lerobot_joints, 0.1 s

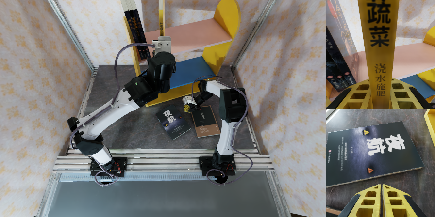R joints 6 121 82 -66 -46 -109, 321 -148 50, -26 69 -68, 94 33 -2, 0. L joints -54 98 113 -22 -56 -7, 356 0 476, 100 -2 -7, -2 -100 2, 12. Camera -112 1 854, 48 0 -87, -1 -100 0
{"right_j1.pos": 6.0, "right_j2.pos": 120.6, "right_j3.pos": 82.0, "right_j4.pos": -65.7, "right_j5.pos": -45.5, "right_j6.pos": -109.2, "right_grip.pos": 0, "left_j1.pos": -54.0, "left_j2.pos": 98.2, "left_j3.pos": 112.8, "left_j4.pos": -21.5, "left_j5.pos": -56.0, "left_j6.pos": -7.2, "left_grip.pos": 12}

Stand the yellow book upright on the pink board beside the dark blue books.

{"right_j1.pos": 6.0, "right_j2.pos": 120.6, "right_j3.pos": 82.0, "right_j4.pos": -65.7, "right_j5.pos": -45.5, "right_j6.pos": -109.2, "right_grip.pos": 0, "left_j1.pos": -52.3, "left_j2.pos": 100.9, "left_j3.pos": 114.9, "left_j4.pos": -21.9, "left_j5.pos": -63.2, "left_j6.pos": -11.0, "left_grip.pos": 0}
